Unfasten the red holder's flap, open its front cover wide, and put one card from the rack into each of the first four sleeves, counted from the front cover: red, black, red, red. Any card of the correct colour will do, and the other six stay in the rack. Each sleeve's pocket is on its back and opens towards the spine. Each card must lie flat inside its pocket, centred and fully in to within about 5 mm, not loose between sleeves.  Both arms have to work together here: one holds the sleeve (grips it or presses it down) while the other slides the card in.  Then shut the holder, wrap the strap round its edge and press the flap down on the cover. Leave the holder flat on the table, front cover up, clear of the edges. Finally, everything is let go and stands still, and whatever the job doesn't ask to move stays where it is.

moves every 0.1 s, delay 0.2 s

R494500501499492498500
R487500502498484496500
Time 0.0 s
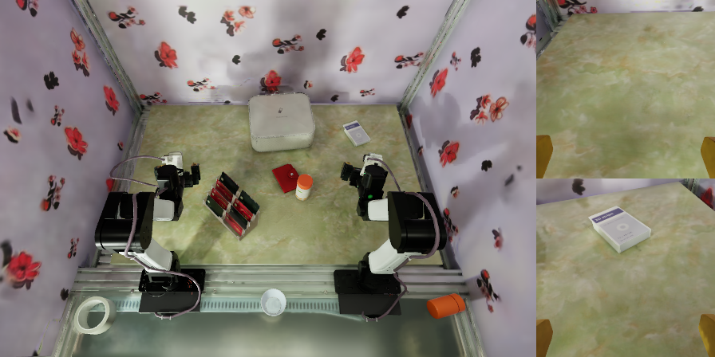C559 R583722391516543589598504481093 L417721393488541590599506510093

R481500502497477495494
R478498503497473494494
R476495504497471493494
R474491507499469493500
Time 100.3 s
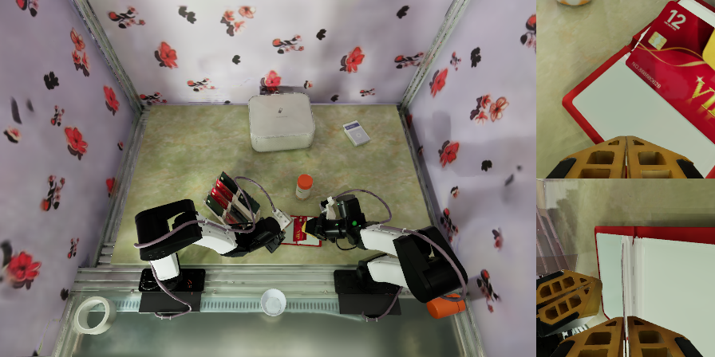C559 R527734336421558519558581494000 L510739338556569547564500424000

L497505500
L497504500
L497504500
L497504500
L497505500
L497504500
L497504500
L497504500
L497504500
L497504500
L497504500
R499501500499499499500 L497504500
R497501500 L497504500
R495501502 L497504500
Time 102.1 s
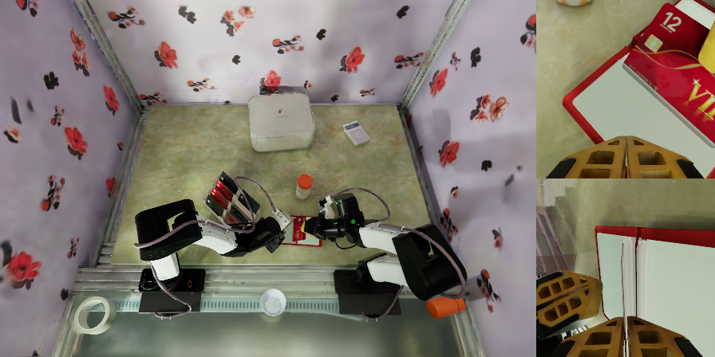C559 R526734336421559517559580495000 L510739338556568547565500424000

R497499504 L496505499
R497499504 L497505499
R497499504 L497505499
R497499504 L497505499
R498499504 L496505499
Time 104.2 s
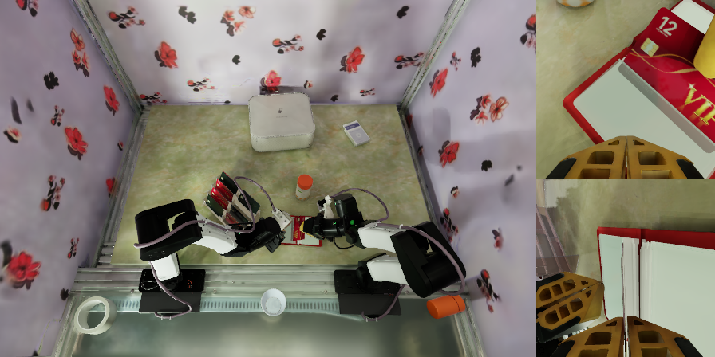C559 R525734336421558518558581495000 L510739338556568547565500424000

R499494499500501509500 L506505498
R499493499499500508500 L505505498
R499493499499500507500 L505505498498501502500
R498493499500500506500 L503505497497501502500
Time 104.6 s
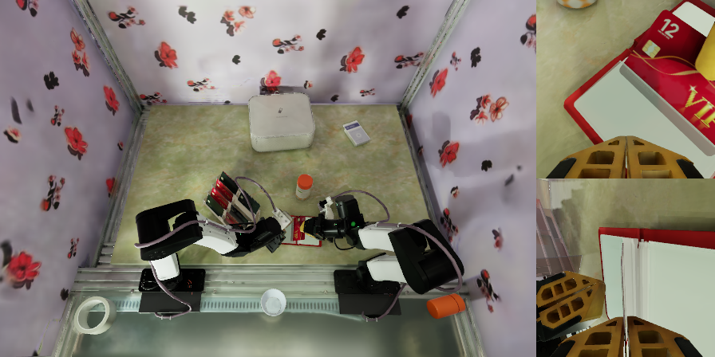C559 R525735336419555519555583494000 L510739339555568549565501424000

R498493499500500506500 L503505496497501502500
R498493499500500505500 L503505496497501502500
R498494499500499504500 L503505495497501502500
R498494499500499504500 L503506495497501502500
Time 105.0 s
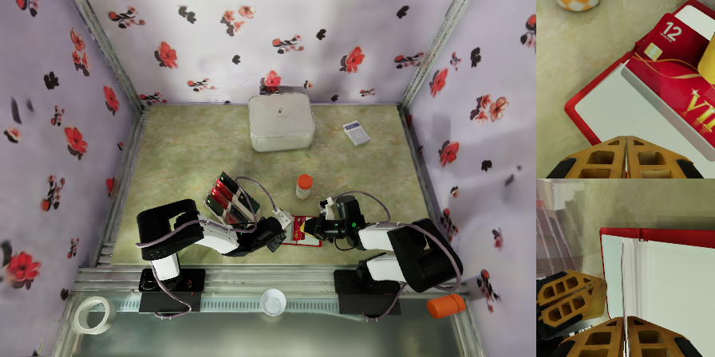C559 R525734336418553519553584493000 L510739339555568549565501424000

R498494499500499503500 L503506495497501502500
R497495499 L502506496497501502500
R497495499 L502506496497501502500
R497496499 L502506495497502502500
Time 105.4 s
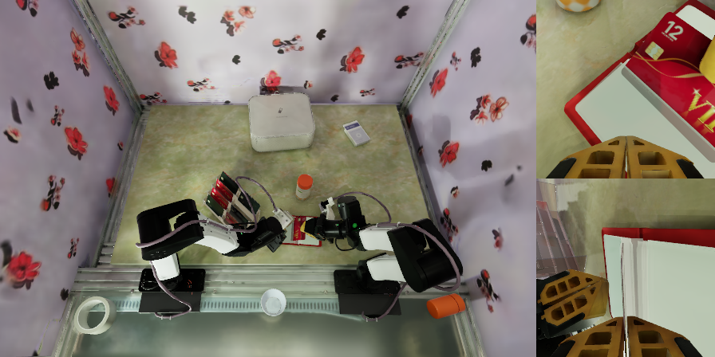C559 R525734336417552520552585493000 L510739339555568549565501424000

R498496500 L503506495497502502500
R498496500 L503506495497502502500
R498496500 L502506495497501502500
R498496500 L503506495497501502500
R498496500 L503506495497501502500
R498496500 L502506495497502502500
R498497500 L502506495497502502500
R499497501 L502506495497502502500
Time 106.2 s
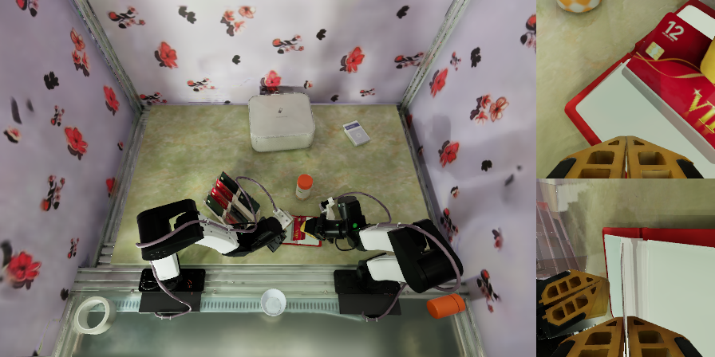C559 R525734336417552520552585492000 L510738339555568549566502425000

R499497501 L502507495497502502500
R499498501 L502506495497502502500
R499498501 L502507495497502502500
R499498501 L502507495497502502500
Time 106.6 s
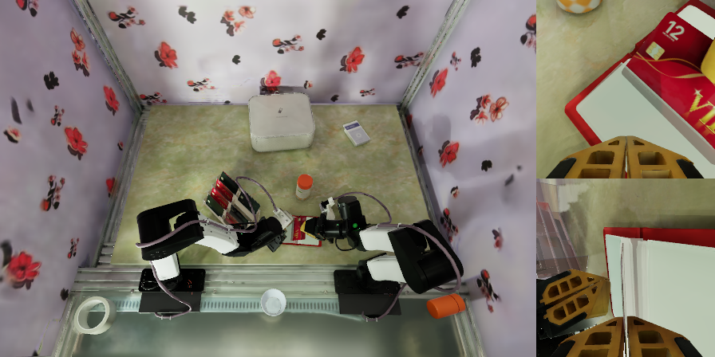C559 R525734336417552520551585492000 L510738339555568549566502425000

R499498501 L502507495497502502500
R499498501 L502507495497502502500
R499498501 L502507495497502502500
R499498501 L502507495497502502500
R499499501 L502507495497502502500
R499499501 L502507495496502502500
R499499501 L499500496497501501500
L497494498
L496493498
R500501502 L494494497499499499500
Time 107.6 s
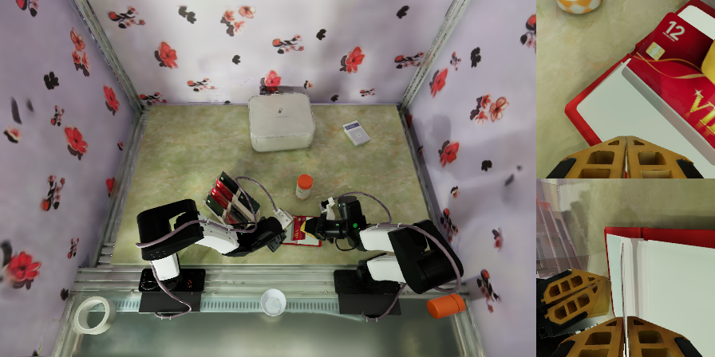C559 R525733336416550518550586492000 L510738339555568549566502425000

R502503504502501498500 L493494496501498497500
R502503504502501498500 L496497496501498496500
R502503504502502498500 L501498496501499495500
R503505505502503497500 L508495498500500494500
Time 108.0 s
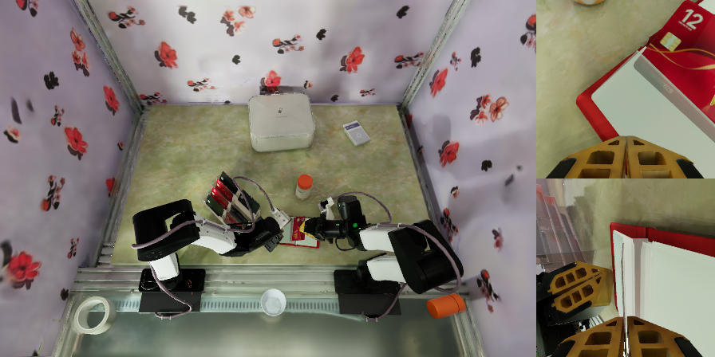C559 R524732335414548517548587493000 L505740339551569551567505426000

R503505505501503497500 L509498497500500494500
R503505505501503497500 L509501497500500495500
R502505504501503497500 L509500497499500495500
R501505504501503497500 L508500497499500496500
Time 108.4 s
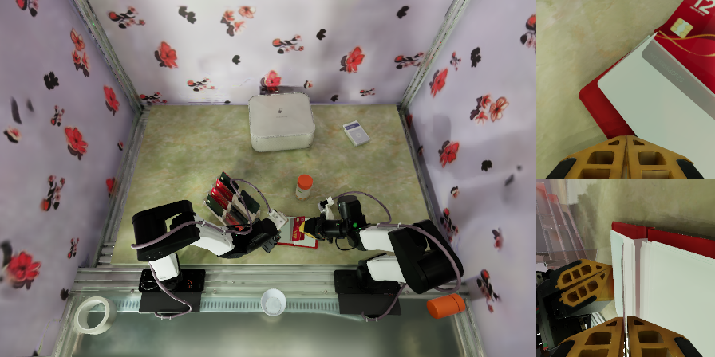C559 R524732335414548517548588493000 L505740340552568552568504427000

R501505504501503497500 L508500496498501496500
R501505503501502497500 L508500496498501496500
R502504502500502497500 L508500496498501497500
R502504502 L508500496497501497500
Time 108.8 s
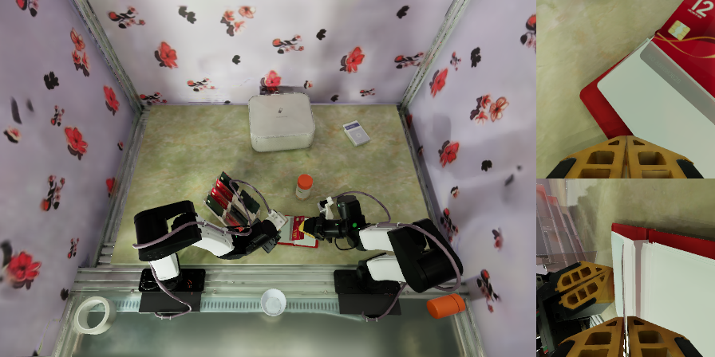C559 R524732336415549518548587493000 L505740340552567553569505427000

R502504502 L508500495497501497500
R502504502 L508500495497501497500
R502504502 L509500495497502497500
R502504502 L508500496497502497500
R503504502 L508500495497502497500
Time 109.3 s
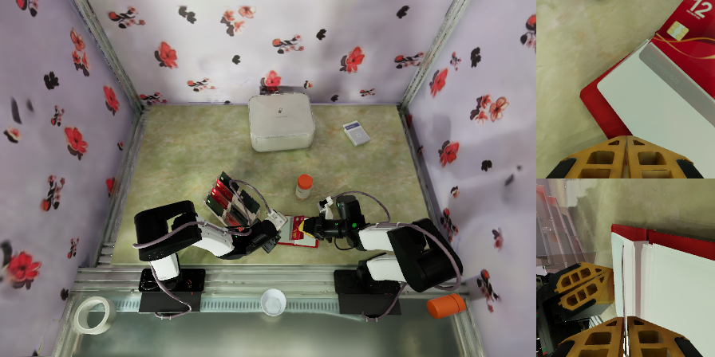C559 R524732336415549518549587494000 L505740340552566553569504428000

R503504502 L508500495498502497500
R503504501 L509500495498502497500
R502504501 L508500495498501497500
R502503501 L508500495498501497500
R502503500 L508500495497502497500
R502503500 L508500495497502497500
R501503499 L508500495497502497500
R501502499 L508500495498502497500
R501502499 L508500495498502497500
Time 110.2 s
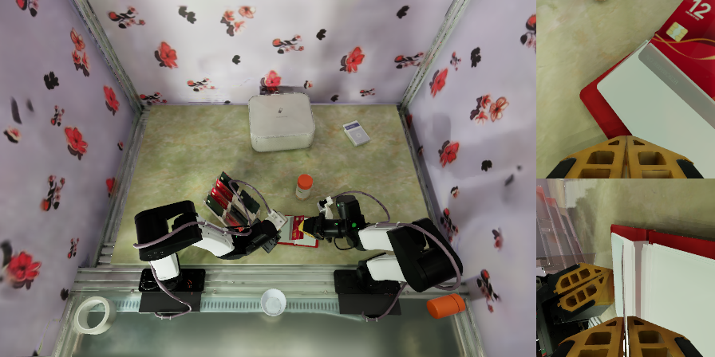C559 R524732336415550518549587494000 L505740340552566554569504428000

R501502499 L508500495497502497500
R501501499 L508500495497502497500
L508500495497502497500
L508500494497502498500
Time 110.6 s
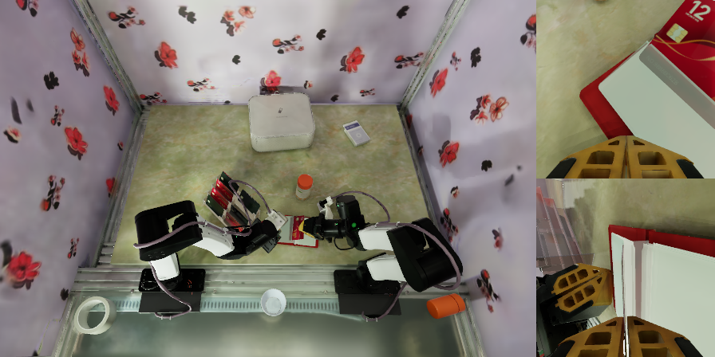C559 R524733336415550518550586493000 L505740340552566554569504428000

L508500494497502497500
L508500495497502497500
R500501498 L507497495497502498500
R500502498499501501500 L506494494497502498500
R500502498499502501500 L506491492497502497500
R500503498499503501500 L506491493497502497500
R500503498500504500500 L507491493497501498500
R500503498500504501500 L509492493498500498500
R501503498500504501500 L510492493497500497500
R502502498500503501500 L510492493497500497500
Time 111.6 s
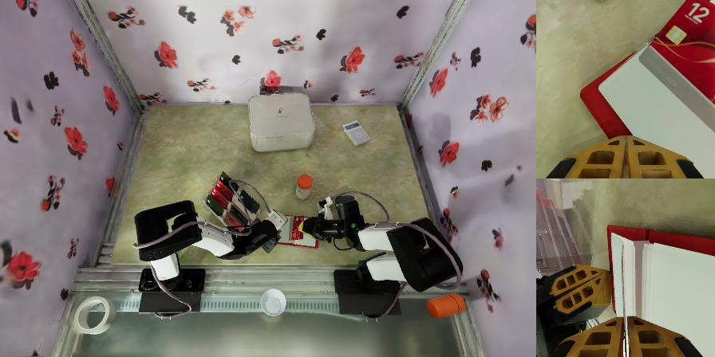C559 R523733336416551519551586493000 L505740340552567554569505428000

R502502498500503501500 L510492493497501497500
R502502498 L510492493498502497500
R502502498 L510492493498502496500
R501502499 L510492493498502496500
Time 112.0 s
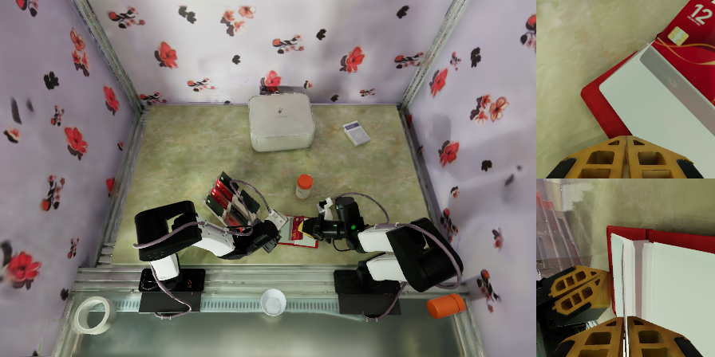C559 R523733336416550521550586493000 L505740340551567554570505429000

R501502499 L510492493498502496500
R501502499 L509492494498502496500
R501502499 L509492495499502496500
R501502499 L509492496499502496500
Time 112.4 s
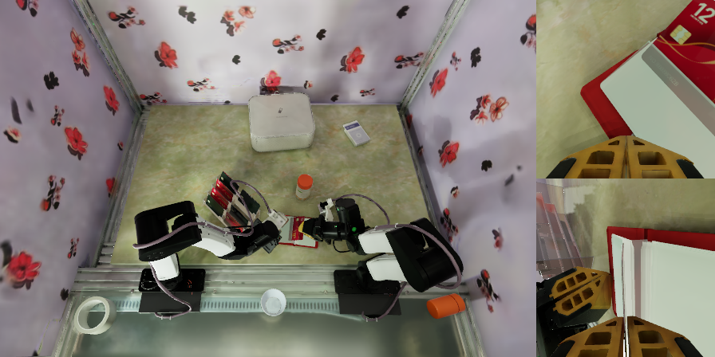C559 R524733336416550522549587492000 L505740340550568554571505430000

R500502498 L509492498500502496500
R500502498 L509492500500502496500
R500502498 L509492501500502496500
R501502498 L509492501500502496500
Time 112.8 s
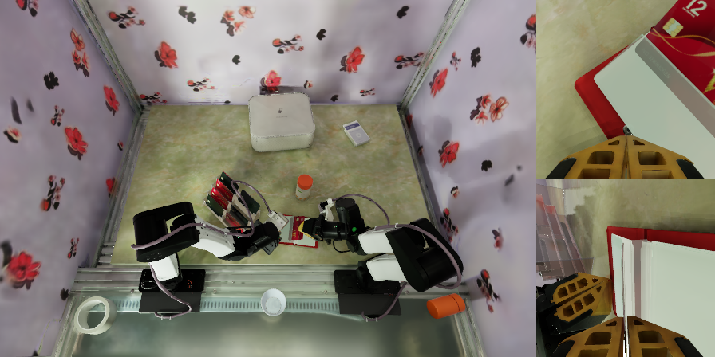C559 R524733336416550523549587492000 L505740338550569553570504429000

R501502498 L508492501501502496500
R500502498 L507493501501501496500
R500501498 L506494502501501496500
R500501498 L506494502501500496500
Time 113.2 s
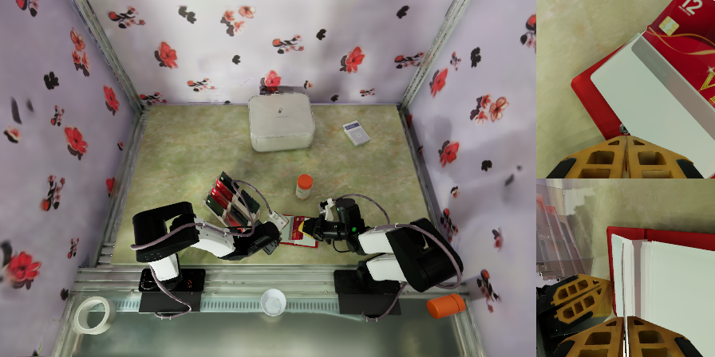C559 R524733336416550523549587492000 L505740338550569552570503428000

R501501498 L505494502501500497500
R500501498 L505494503502500497500
R500501498 L504494503502499497500
R500501498 L504494503502499497500
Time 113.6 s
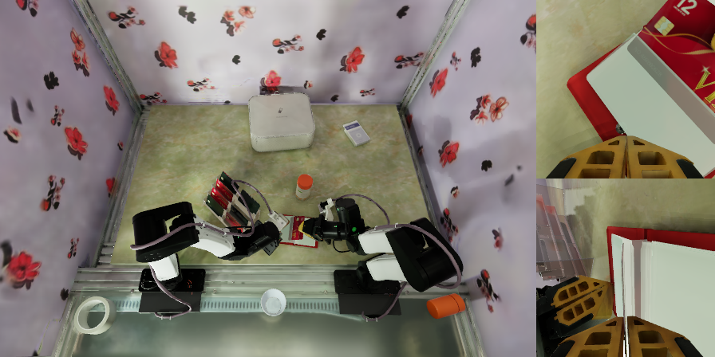C559 R524733336416550523549587492000 L506740337551569551569502428000

R501501498 L504495503502499497500
R501501498 L504495503502499497500
R500501498 L504495503502499497500
R500501498 L504495503502499498500
R500501498 L503495503
R501501498 L503495503
R500501498 L503496503
R500501498 L502497503
R500502498 L501497503
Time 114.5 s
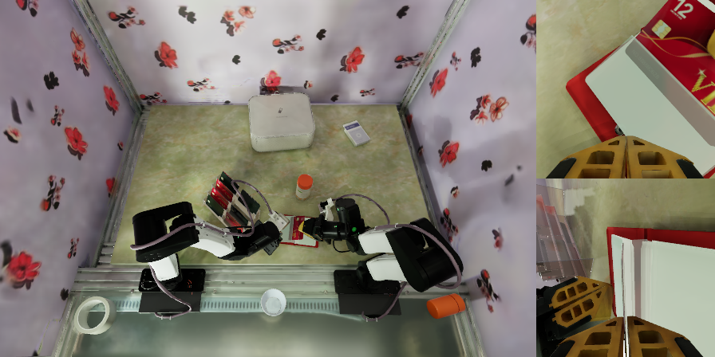C559 R524733336416550523550586493000 L507739337552568551569502428000

R501502499 L501498502
L501498502
L500499502
R500501498 L498500502
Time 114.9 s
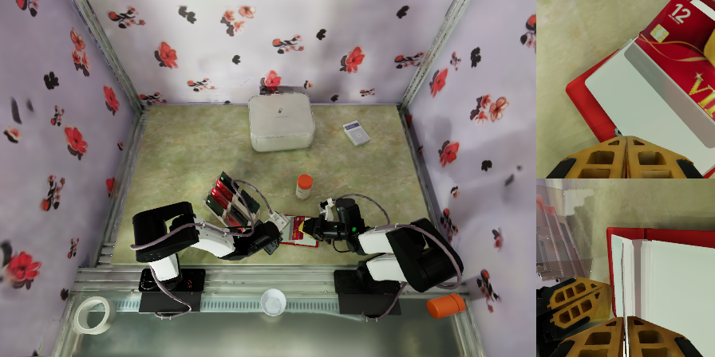C559 R524733336417550523550586493000 L507738337553567551569501427000

R500501498 L495503502
R500501499 L494504502
L494504502
L493508502499499504500
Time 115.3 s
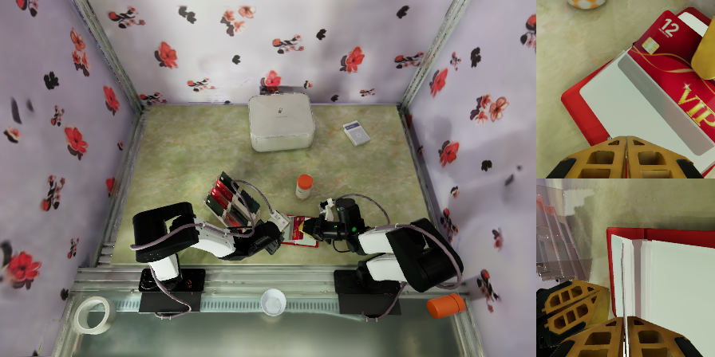C559 R524733336417550523550586493000 L508737337554566552569500427000

L492511502499499505500
L493514501499499505500
L493516501498499506500
L493517501498499506500
R498501500498499499500 L494514501499499505500
R496501502 L492514501499499505500
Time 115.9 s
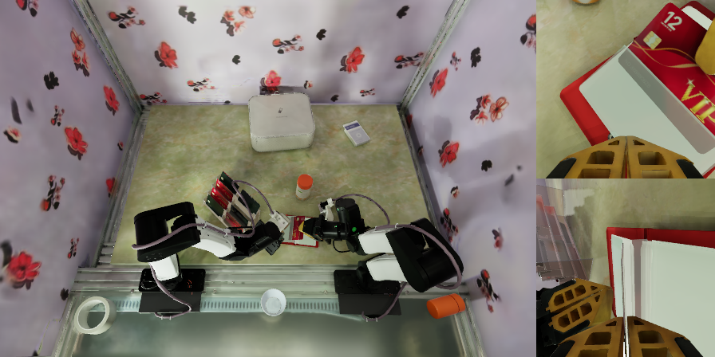C559 R524733336417550523550586493000 L509738337554567551569501427000

R494501503 L492514500498499505500
R492501504498499499500 L492514500498500505500
R494501503 L492514499498500505500
R495501502 L492514499498500505500
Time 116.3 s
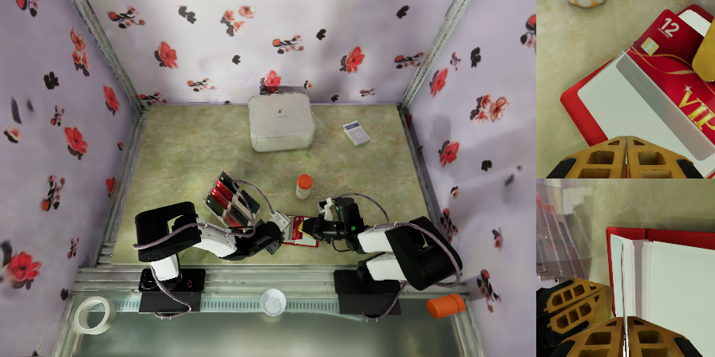C559 R523734336416551522550586493000 L509738338553566552569501428000

R496500501 L492514497498500505500
R496500501 L492514497497501505500
R496500501 L491514496497501506500
R496500502 L491514496497501506500
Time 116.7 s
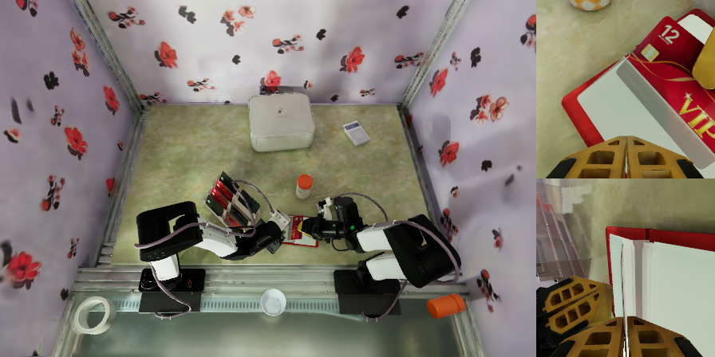C559 R523734337417551521550586493000 L509738339553566553570501428000

R496500502 L491514496497501506500
R496500502 L491514496497501506500
R496500502 L491514496497501506500
R496500501 L491514496497501506500
R496500501 L491514496497501506500
R496500501 L491514496497501506500
R496500501 L491513496497501506500
R499500500 L490514496497501506500
R502500499499500501500 L491514495497501506500
L490507495498501504500
L490499495499501502500
L489501496
L488503496498501503500
L488507495498501504500
L488511495498501505500
R500500498499500500514 L488510495498501505500
R500501498499500500512 L488510495498501505500
R500500499500500500509 L489510495498501505500
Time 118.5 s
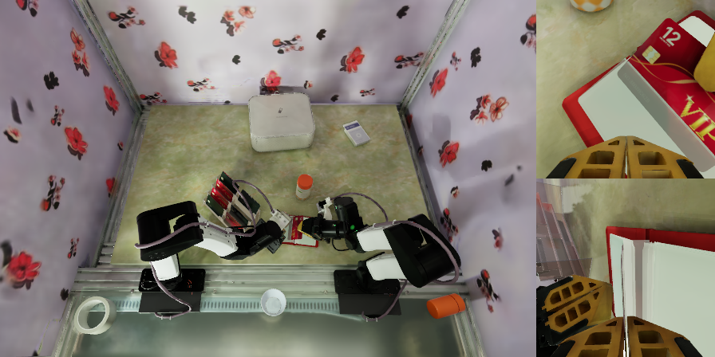C559 R523734336416551521550586492003 L509738339553566553570501429000

R501502500 L488511495498501505500
R501503500 L488511495498501505500
R501502500 L488510495498501505500
R506509498499501492506 L490509496498501505500
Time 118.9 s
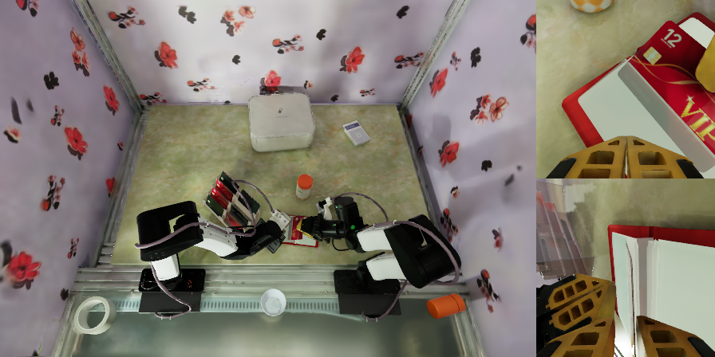C559 R523733336416550520549587492012 L509738339554565553570501429000

R510515496498501486506 L491508496498501504500
R511516496497501485500 L491508496498501504500
R514518495496500482500 L492508496498500504500
R516518494495498479500 L492507496498501504500
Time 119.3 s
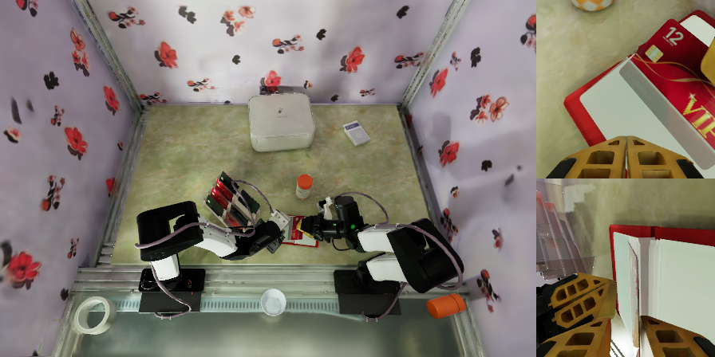C559 R523733336417552520552585492016 L509738339554565554570501428000

R518517495494497477500 L493507496498500504500
R518516495494497475500 L493507496498500504500
R517514496493497475500 L493507497498500504500
R515512496494496475500 L494506497498500503500
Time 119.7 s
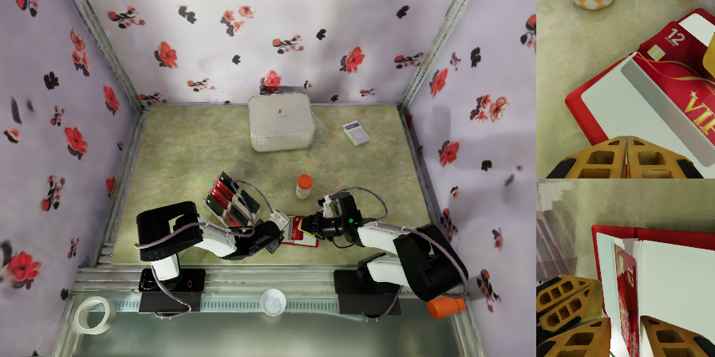C559 R525734336424563516562578489017 L508738339553565553570501428000

R511508498495497480500 L494506497498500503500
R506505500497497485500 L495506497498500503500
R503503501498498489500 L495506497498500503500
R501502503499499491500 L495506497498500503500
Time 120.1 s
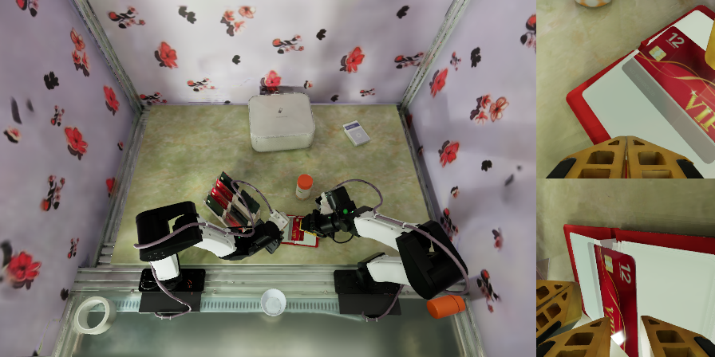C559 R527735336436576510575565488017 L508739339553566553570502428000

R500501503499499493500 L495506497498500503500
R500501503500499495500 L496506497498500503500
R500501503500499496500 L496506497498500503500
R500501503501500497500 L496506497498500503500
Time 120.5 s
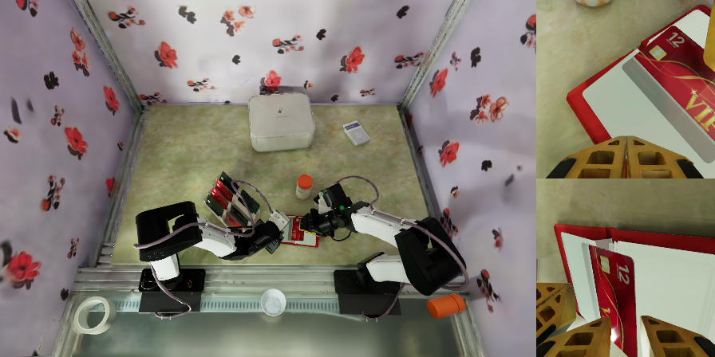C559 R527735336441580507579560487017 L508739339553566553570502428000

R500501503501500497500 L496506497498500503500
R500501503501500497500 L496506497498500503500
R500501503 L496506497498500503500
R501501503 L496506497498500503500
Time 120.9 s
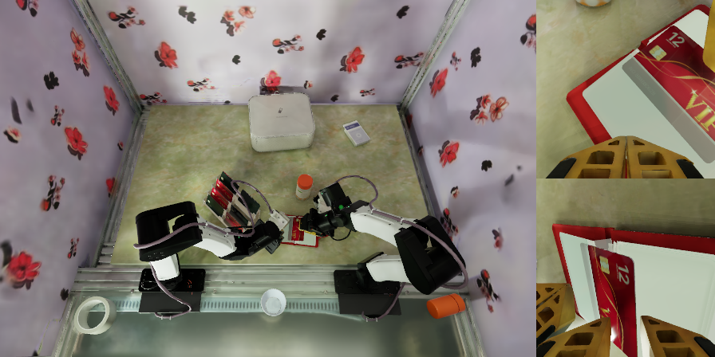C559 R527735336442581507580559487017 L508739339553566553570502428000

R501500503 L496506497498500503500
R501500503 L496506497498500503500
R501500503 L496506497498500503500
R501500503 L496506497498500503500
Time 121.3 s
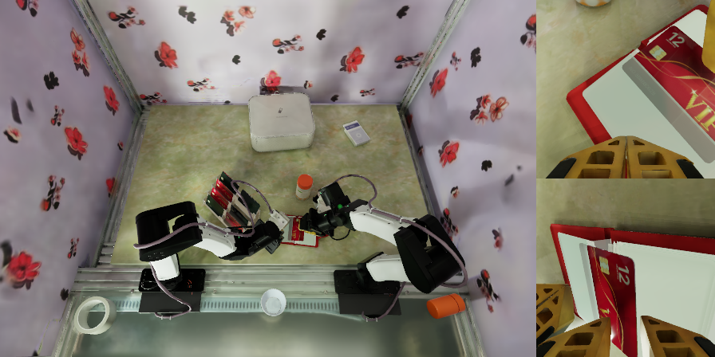C559 R527735337443582506581557487017 L508739339553566553570502428000

R501500503 L496506497498500503500
R501500502 L496506497498500503500
R500500502 L496506497498500503500
L496506497498500503500
L496506497498500503500
L496506497498500503500
L496506497498500503500
L496506497498500503500
R497502501500500499500 L496506497498500503500
R493503501500500497500 L496506497498500503500
R490504501499500496500 L496506497498500503500
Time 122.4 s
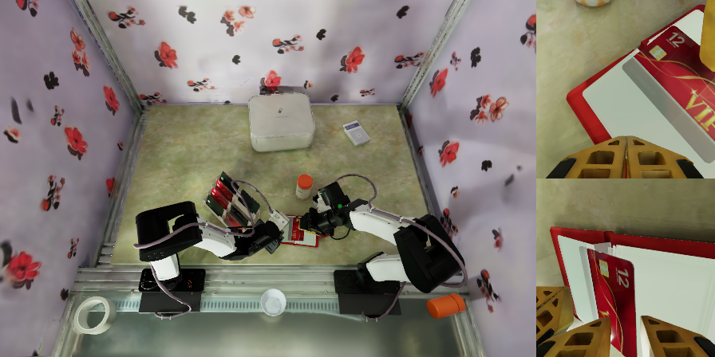C559 R527735337444582507581557487017 L508739339553566553570502428000

R488505500499501496500 L496506497498500503500
R487506498498501496500 L496506497498500503500
R487507497497501496500 L496506497498500503500
R487507497497501497500 L496506497498500502500
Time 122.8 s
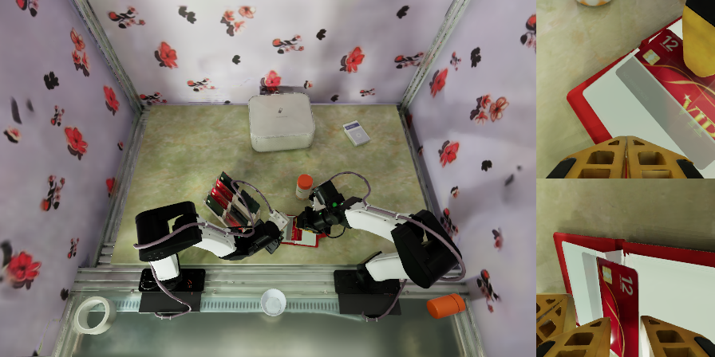C559 R524736339448585508585552489017 L508739339553566553570502428000

R489508496496501497500 L497506497
R491508495496501498500 L497506497
R491506494496501498500 L497506497
R492506494496501498500 L497506498
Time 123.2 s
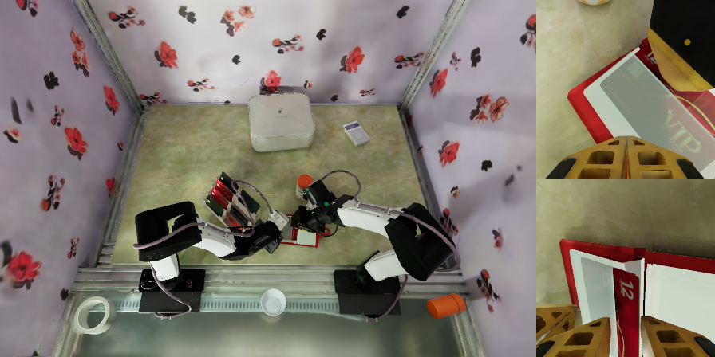C559 R520736340452587509587549489017 L507739339553566553570502428000

R492506493495500498500 L497505498
R494505493495500499500 L497505498
R496504493495500500500 L497505497
R497503492496500501500 L497505497
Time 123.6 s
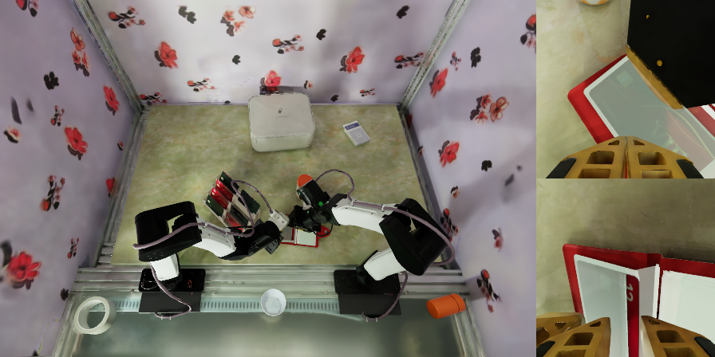C559 R518737340455589509588546488017 L507739339553566553570502428000

R497503492496500501500 L497505498
R497503492496499501500 L497505497
R497503492496499501500 L497505497
R497503492496499502500 L497505497
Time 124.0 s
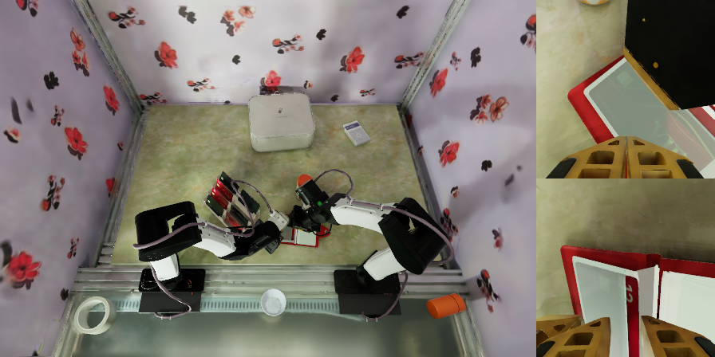C559 R518737340456589509589545488017 L507739339553566553570502428000

R497503492495499502500 L497505497
R497503492495499502500 L497505497
R497503492496499502500 L497505497
R497503492495499502500 L497505498
R497503492495499502500 L497505498
R497503492495499502500 L497505498
R498502492495499502500 L497497497499501501500
R498502493495499502500 L496489496499502499500
R496502493496499502500 L499484487498506501500
R493503494496499502500 L506479479497509502500
R493502494496499502500 L514472474496511502500
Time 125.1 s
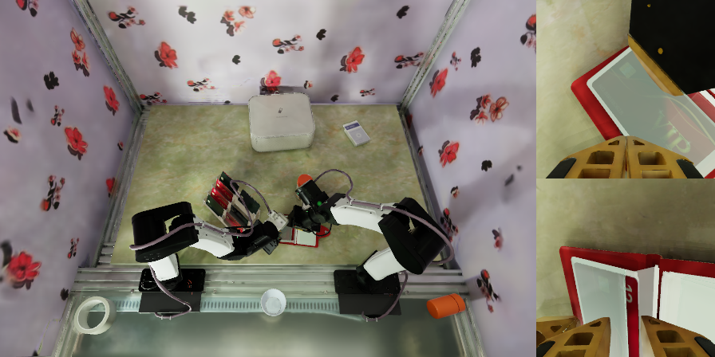C559 R518737340456589509589545488017 L504739337551570551569503427000

R494502493496499502500 L520468471496513501500
R497493489496499502500 L529461470497514498500
R500484484496499501500 L533456472497513495500
R505471483496499501500 L535456484500509491500
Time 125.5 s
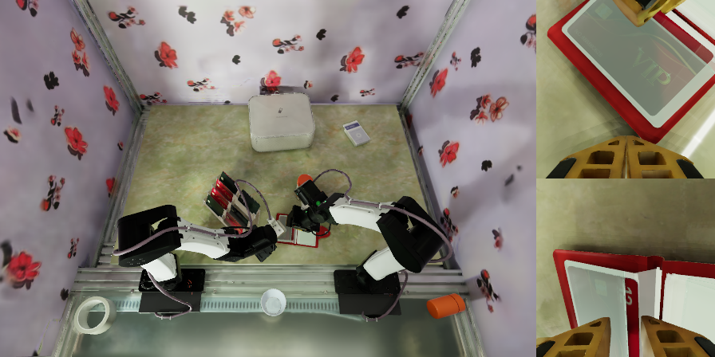C559 R518738340457590509589544488017 L500740327543582538559506419000

R510458482495499502500 L535458495502505487500
R508453487497499505500 L534461503504502485500
R501448494498496505508 L536461506505501483500
R498448498499492502508 L539459507506500481500
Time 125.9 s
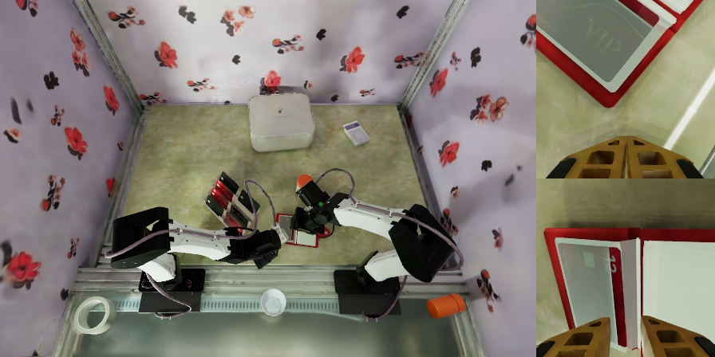C559 R522731337461592508591540487017 L498739321539587530552506415000

R495451500499490501500 L541458508506500480500
R489453503500487500505 L538461508506500481500
R485457504500484498500 L530471508505499484500
R483463505500484497500 L521481506504499489500
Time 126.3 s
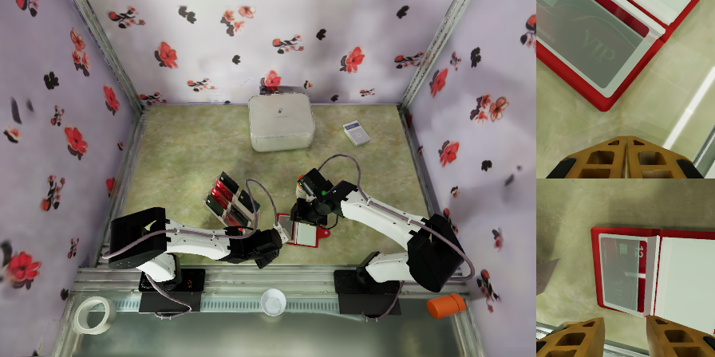C559 R521717340462592509592538494027 L503734321545584530552503415000

R476466503500483496500 L514489505503499492500
R470467499501481495500 L511492505503499494500
R468470497500482496500 L507494505502499496500
R465476494501483496508 L504497503502499498500
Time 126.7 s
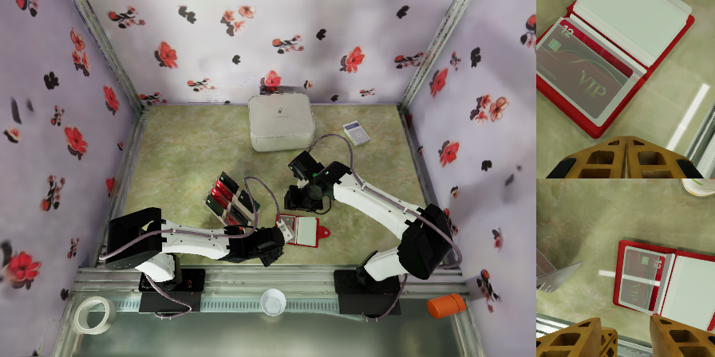C559 R516708345468594508595531506029 L507730322550580532552501414000

R463482490501483496508 L501499502
R462486488500484496500
R460490489501484496500
R459493490501485496500
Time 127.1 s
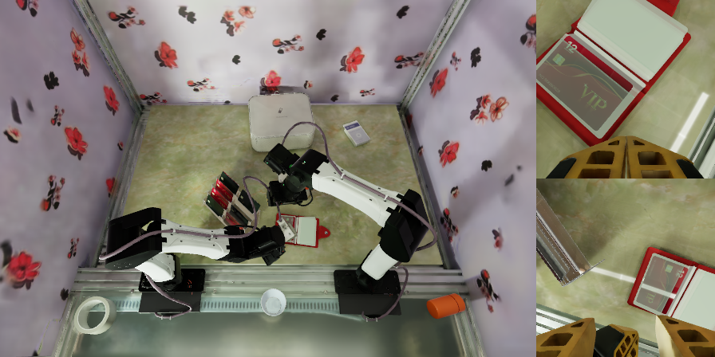C559 R502702346476597507594521526037 L508729323553578534553501415000

R460495490501485496500
R459498490501485496500
R460501490501485495500
R462502490501485495500 L499502499
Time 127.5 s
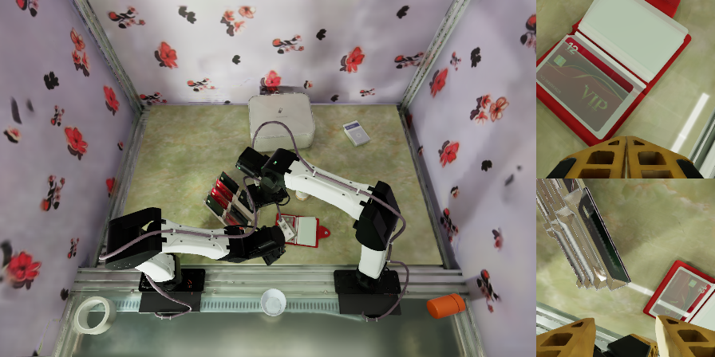C559 R489703345483598509591512540037 L509729323553578534553501415000

R463507489500485495500 L499502499
R466510490500485495500 L499502499
R469511490500486495500 L499502500
R479507491499489497500
